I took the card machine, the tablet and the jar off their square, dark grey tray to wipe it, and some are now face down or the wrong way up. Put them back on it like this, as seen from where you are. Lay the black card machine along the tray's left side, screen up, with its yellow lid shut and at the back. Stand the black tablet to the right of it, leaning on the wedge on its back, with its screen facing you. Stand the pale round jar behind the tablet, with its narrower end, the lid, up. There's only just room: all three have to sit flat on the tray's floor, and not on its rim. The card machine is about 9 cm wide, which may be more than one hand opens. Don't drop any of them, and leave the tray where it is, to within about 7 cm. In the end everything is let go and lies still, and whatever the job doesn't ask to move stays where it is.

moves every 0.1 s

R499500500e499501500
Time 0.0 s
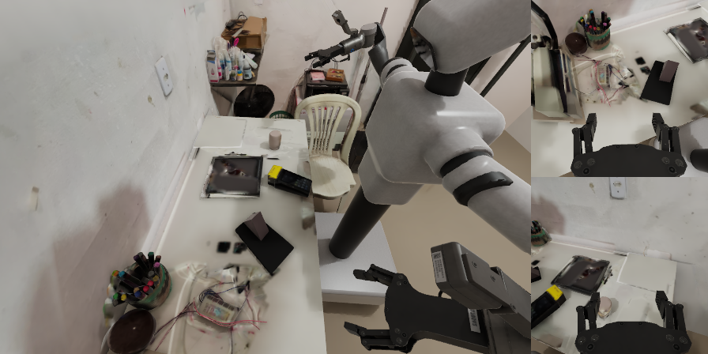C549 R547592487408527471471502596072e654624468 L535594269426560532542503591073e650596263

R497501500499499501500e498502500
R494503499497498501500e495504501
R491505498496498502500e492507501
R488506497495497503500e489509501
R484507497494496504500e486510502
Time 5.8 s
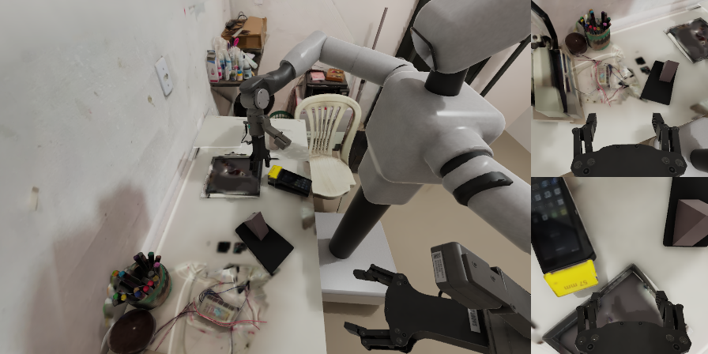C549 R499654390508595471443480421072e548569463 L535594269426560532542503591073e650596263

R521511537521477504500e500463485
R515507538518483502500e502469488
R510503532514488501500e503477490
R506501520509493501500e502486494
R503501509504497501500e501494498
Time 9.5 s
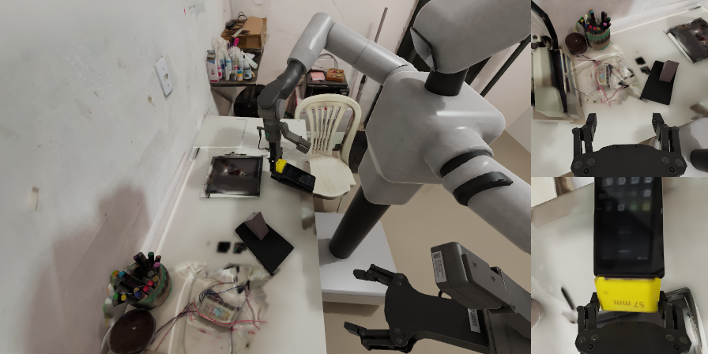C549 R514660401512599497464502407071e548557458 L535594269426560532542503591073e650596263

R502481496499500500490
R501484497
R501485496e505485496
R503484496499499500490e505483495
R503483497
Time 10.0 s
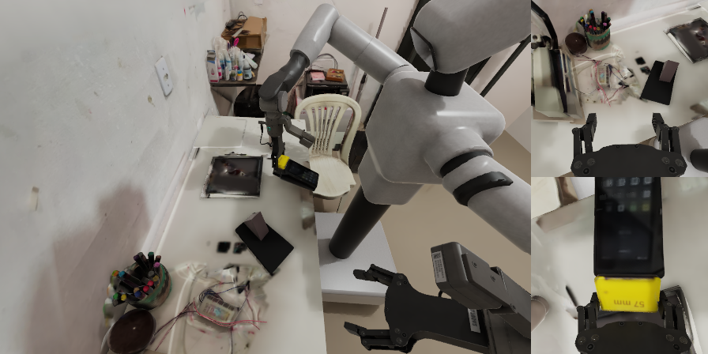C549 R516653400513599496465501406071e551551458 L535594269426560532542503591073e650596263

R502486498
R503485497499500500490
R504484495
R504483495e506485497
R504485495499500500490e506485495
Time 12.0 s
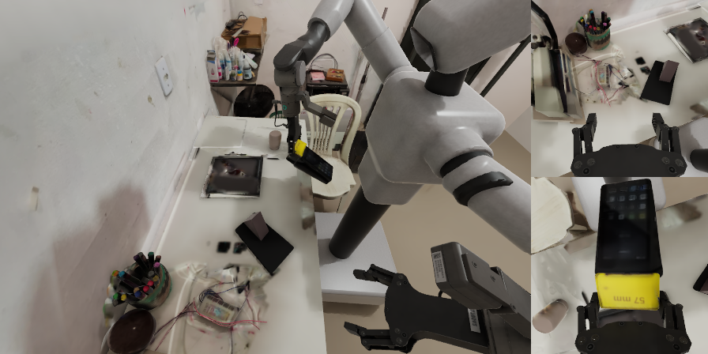C549 R530631395517598495465502406071e562533456 L535594269426560532542503591073e650596263

R506487496
R502491496
R499495497e503495497
R499497498
R499498499
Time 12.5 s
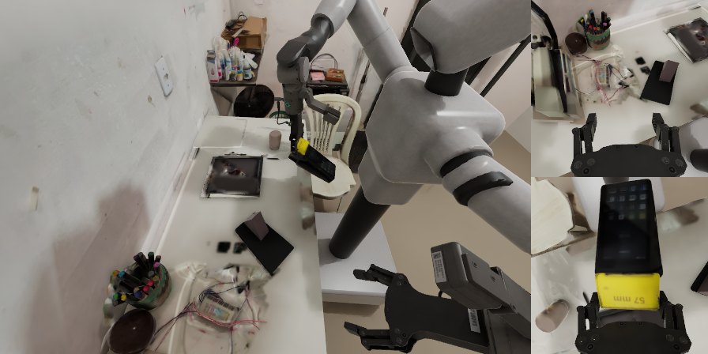C549 R531629394517598495465501406071e563532456 L535594269426560532542503591073e650596263

R499498499
R499498499
R499498499
R499498499
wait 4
R493494494496500503490e502501506
R476477480485501512490e510503521
R456450465474501525490e521505538
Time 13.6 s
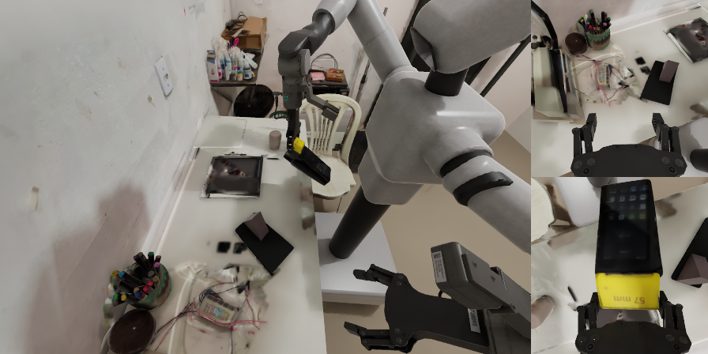C549 R524622389504598481465483408071e566532461 L535594269426560532542503591073e650596263

R446420460467501534490e529509547
R450400464466500536490e532513547
R463400477470499532490e529515539
R480428489480499522490e521511525
R493469497492500510490e509505511
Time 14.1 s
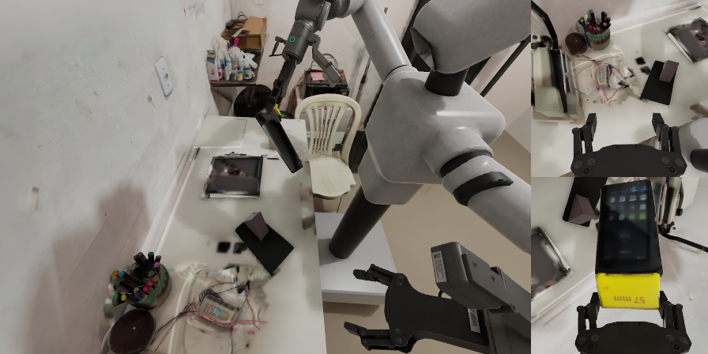C549 R505582376461570440487431428071e579537479 L535594269426560532542503591073e650596263

R500494499
hold
hold
hold
L499500502e499501500
L496502506503502501500e496505498
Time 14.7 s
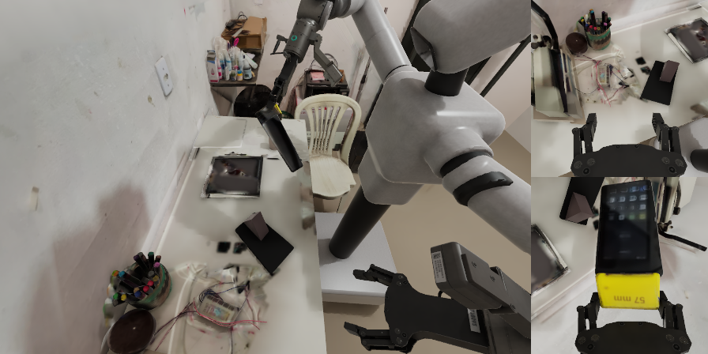C549 R505581376460569440488431429071e579538480 L535594269426559533542502591073e650597262

L491503514506504502500e492510497
L486503521509506503500e487515495
L483503528511508504500e483518494
L481502534513510504500e479521493
L479500540514512504500e474522492
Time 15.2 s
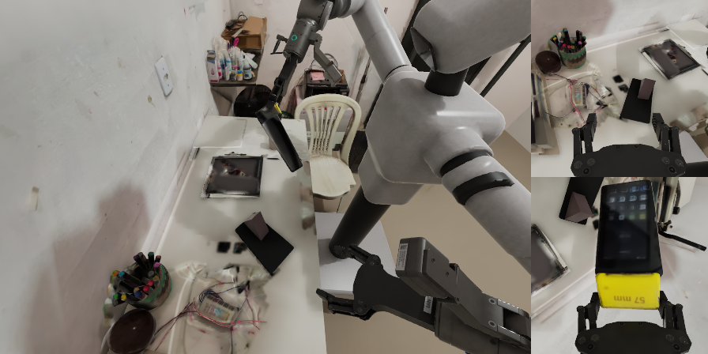C549 R505581376460569440488431429071e579538480 L528596282429548552554489584073e642604260

L479497546515513504500e470522492
L480495550515514504500e468520493
L482492553514515504500e466518493
L484490555513515503500e463515492
L487489555512515502500e462511493
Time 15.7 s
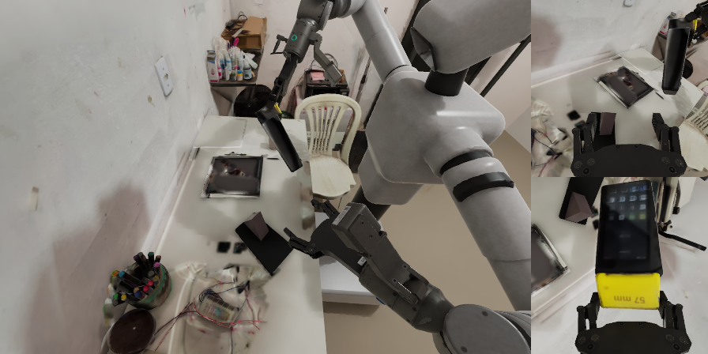C549 R505581376460569440488431429071e579538480 L519592308443527578573474563073e626613256

L491488554510515501500e462507493
L494489552508515500500e463503493
L497490548506514499500e465500494
L499492543505512499500e469497495
L501494538503510498500e473495496
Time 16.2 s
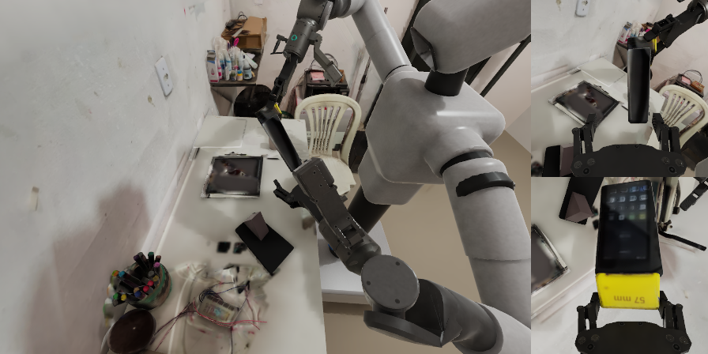C549 R505581376460569440488431429071e579538480 L517588332463517591585466541073e610614253

L502496533502509498500e477494496
L503497527501507498500e480493497
L502498520501505498500e485494497
L502499514500504499500e489495498
L501500509e493497499
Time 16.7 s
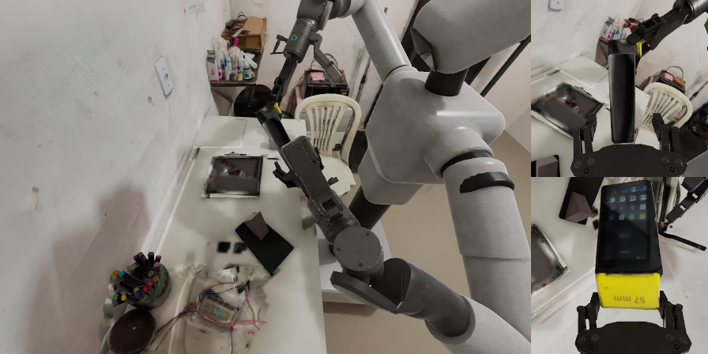C549 R505581376460569440488431429071e579538480 L518587342473517595587462531073e602611251

L499500504e497498499
L500500501
hold
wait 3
L498500506
L496500511499500499500
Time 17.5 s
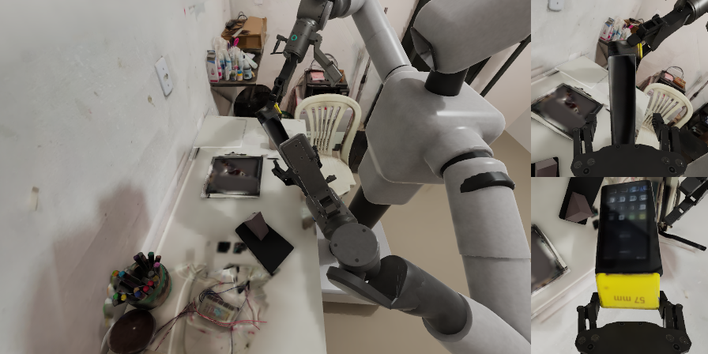C549 R505581376460569440488431429071e579538480 L517587344473517595587462531073e601610251

L496500514
L498499510
L498500509e497489496
L497501510e497489496
L497503510
